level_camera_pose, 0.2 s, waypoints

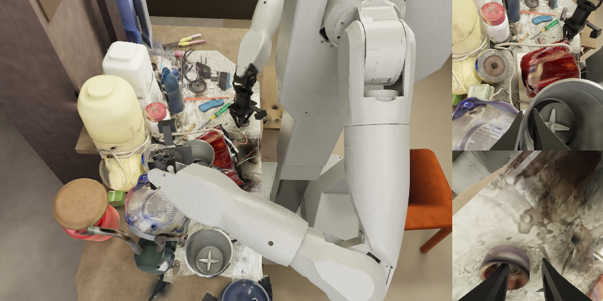R 59 1126 859, -3 97 -26, -67 -21 -71, 34. L -133 816 511, 2 75 66, 99 -10 9, 10. Camera 1152, 0 84 54, 100 0 0
R515781465497597474433479429034 L467704378502575566599490509010

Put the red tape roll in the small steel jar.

R515783464498596474433479429033 L467704378502575566599490509000
